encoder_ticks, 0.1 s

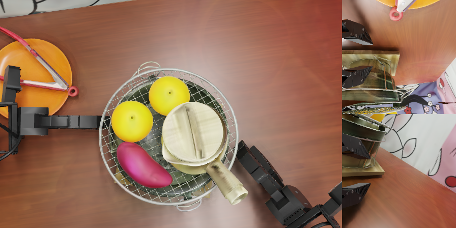R joints 67 -29 5 -143 -72 -6 -4, 260 -166 71, 84 36 -41, -18 -53 -83, 57. L joints -29 56 -35 -88 102 73 -16, 365 132 61, -7 -86 -51, -17 -49 85, 52. Camera 206 3 920, 18 -3 -98, -15 -99 0
2809,1723,2100,421,1223,1981,1997,57,1717,2683,1655,1041,3208,2878,1863,52

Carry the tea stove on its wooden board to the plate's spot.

2848,1705,2064,404,1203,1978,1999,65,1693,2690,1658,1057,3218,2900,1865,59
